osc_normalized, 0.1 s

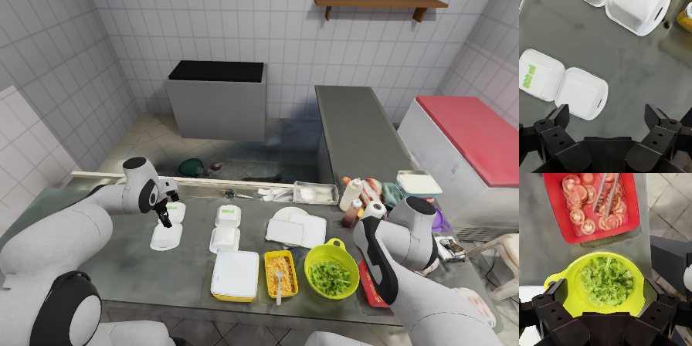R 310 -449 267, 0 2 -100, -99 16 0, 85. L 443 354 250, 3 0 -100, -85 -53 -3, 85. Camera -60 -70 1072, 69 5 -72, 7 -100 0

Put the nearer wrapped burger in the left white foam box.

[-0.008, -0.089, -0.020, -0.006, 0.000, -0.021, -1.00, 0.069, 0.035, -0.042, -0.002, 0.001, 0.112, -1.00]
